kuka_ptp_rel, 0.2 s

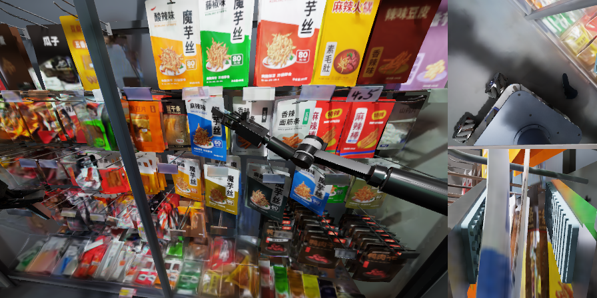R joints 6 55 -78 57 -27 40, 656 18 434, 45 79 42, 87 -50 2, 28. L joints -55 -3 -110 76 -126 119, 344 490 197, 29 -1 -96, 60 -78 19, 84. Torso joints 81. Base. Camera 93 -1 503, 93 0 -38, -1 -100 -1

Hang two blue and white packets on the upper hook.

R: GRIP(28.4)
